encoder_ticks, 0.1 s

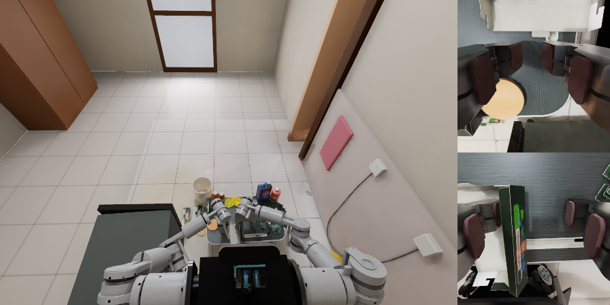R joints 147 -102 3 47 58 -77 -118, 482 -103 16, 0 -4 -100, -2 -100 4, 101. L joints -112 -104 149 -73 -16 90 28, 444 47 43, 0 -13 -99, -100 0 0, 38. Camera -86 66 1549, 65 -3 -76, -3 -100 2
3715,884,2077,2582,2708,1174,705,101,774,866,3739,1217,1868,3070,2366,38

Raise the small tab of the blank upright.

3715,884,2077,2582,2708,1174,705,101,771,865,3737,1230,1866,3061,2371,37
